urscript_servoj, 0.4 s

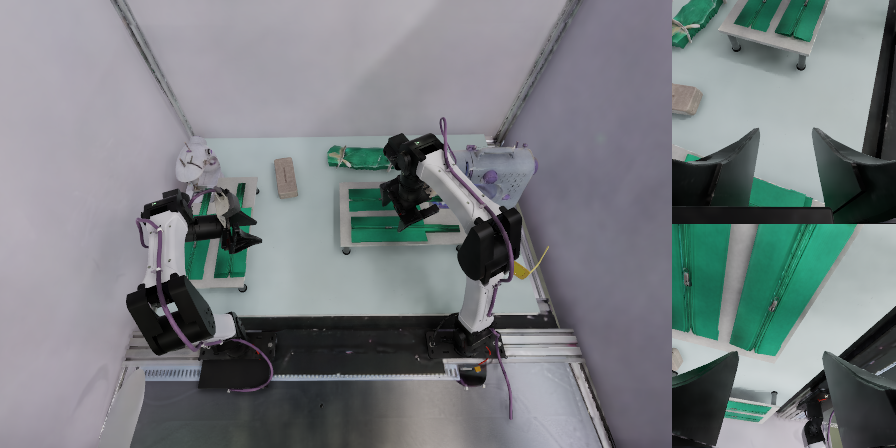R joints 26 109 107 -87 4 93, 312 -125 176, 5 -6 -100, -92 -39 -2, 86. L joints 20 77 63 -77 69 90, 247 245 213, 33 -88 -35, -94 -35 1, 54. Camera -183 19 958, 51 2 -86, 0 -100 -2
servoj([0.4461, 1.9035, 1.8627, -1.5132, 0.0722, 1.6240]) # right
rq_move(3) # right
servoj([0.3508, 1.3454, 1.1029, -1.3480, 1.1990, 1.5769]) # left
rq_move(97) # left

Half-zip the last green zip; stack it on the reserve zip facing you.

servoj([0.5248, 1.8515, 1.9189, -1.5497, 0.2133, 1.2852]) # right
rq_move(1) # right
